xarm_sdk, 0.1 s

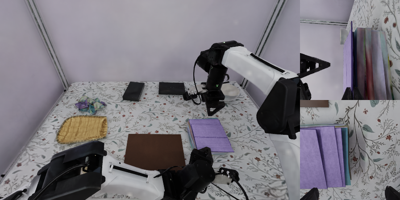R 417 -240 131, -1 0 -100, 100 4 -1, 84. L 238 -208 76, 81 -55 -19, -21 2 -98, 1. Camera -81 -20 578, 77 4 -64, 4 -100 -1
right.set_servo_cartesian([417.0, -239.6, 130.5, -179.6, -0.3, 92.1])
right.set_gripper_position(809)
left.set_servo_cartesian([237.7, -208.2, 75.6, -100.8, -5.4, -122.9])
left.set_gripper_position(12)

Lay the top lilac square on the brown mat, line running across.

right.set_gripper_position(761)
left.set_servo_cartesian([231.7, -198.9, 106.2, -100.7, -5.5, -123.0])
left.set_gripper_position(0)
